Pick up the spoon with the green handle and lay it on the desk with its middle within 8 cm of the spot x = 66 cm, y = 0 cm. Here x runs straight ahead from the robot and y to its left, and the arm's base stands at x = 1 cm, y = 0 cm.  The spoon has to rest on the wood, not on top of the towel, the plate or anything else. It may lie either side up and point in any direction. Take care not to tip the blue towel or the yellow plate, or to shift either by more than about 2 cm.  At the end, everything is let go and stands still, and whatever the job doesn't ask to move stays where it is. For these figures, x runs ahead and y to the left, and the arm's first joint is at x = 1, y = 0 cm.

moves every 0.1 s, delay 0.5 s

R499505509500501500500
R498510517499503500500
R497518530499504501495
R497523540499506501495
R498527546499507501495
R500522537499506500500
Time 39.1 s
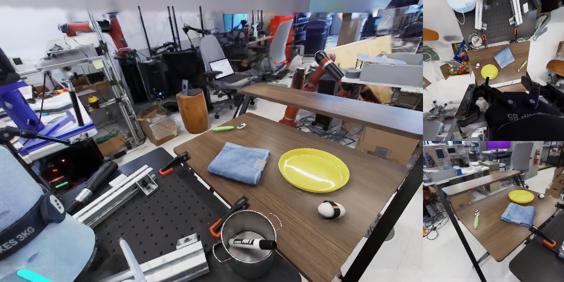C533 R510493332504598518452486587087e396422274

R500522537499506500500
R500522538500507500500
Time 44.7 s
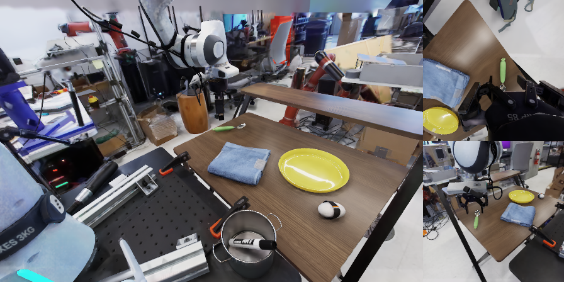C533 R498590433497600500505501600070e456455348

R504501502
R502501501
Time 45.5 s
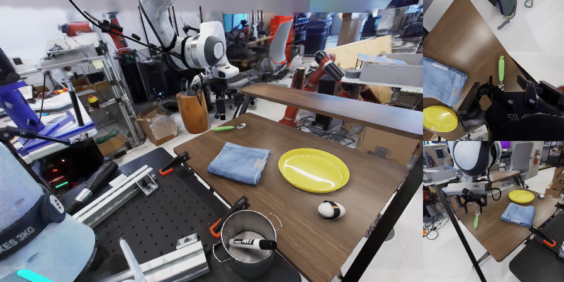C533 R499591434500600500505500600070e455456349

R500527499
R500523500
R500520501
R501516502
R501514502
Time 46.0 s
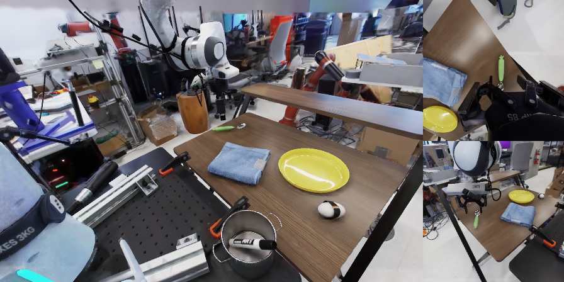C533 R500592434500600500505500600070e455457349

R501512502
R501511502
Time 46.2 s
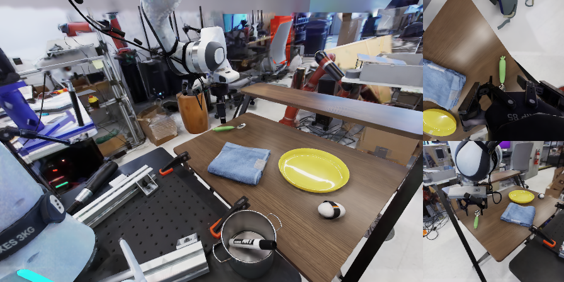C533 R499595433500600500505500600070e456459350

R501510501
R501510501
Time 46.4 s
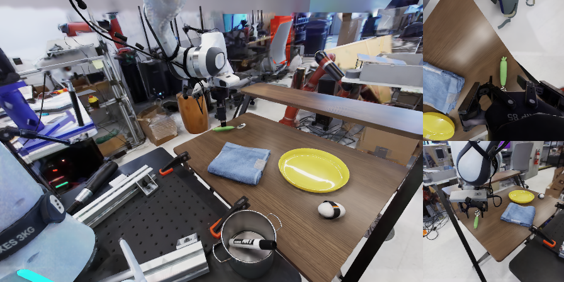C533 R499599433500600500505500600070e457461351

R501510501
R500507501
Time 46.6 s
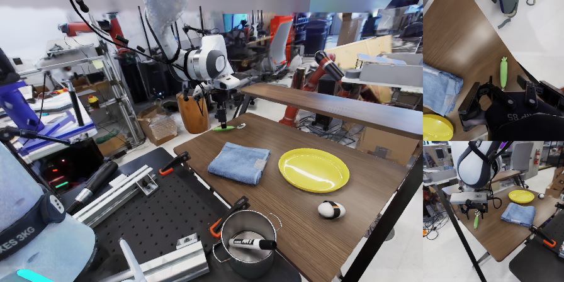C533 R499601433500600500505500600070e457462352

R500505501
R500502501
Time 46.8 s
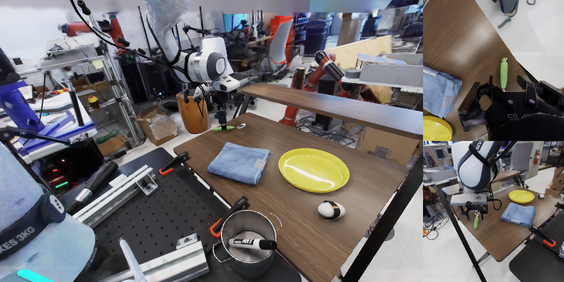C533 R499602434500600500505500600070e457463352

hold
hold
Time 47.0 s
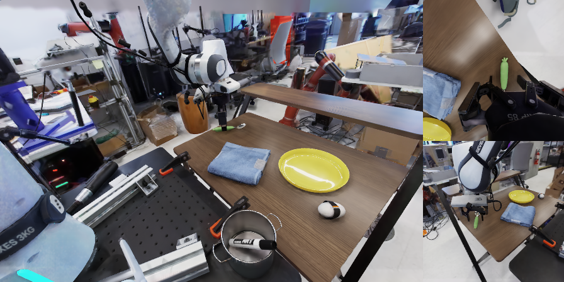C533 R499604434500600500505500600070e457464353

hold
hold
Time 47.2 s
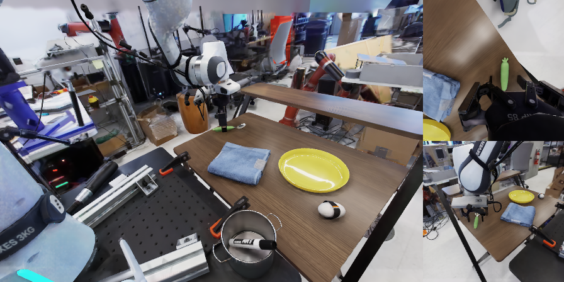C533 R499605434500600500505500600070e458465353

hold
R500500500499499500460
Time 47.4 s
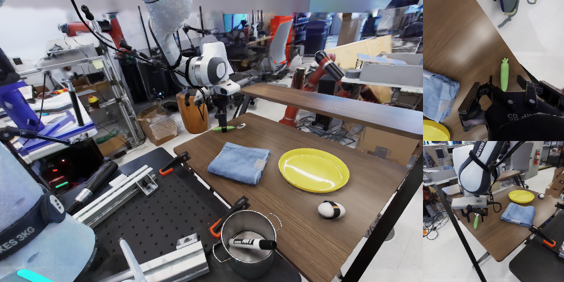C533 R499605434500600500505500600070e458465353

R500500500499499500460
R500500500499499500460
R500500499499500500460
R500500498499500500460
R500500498499500501463
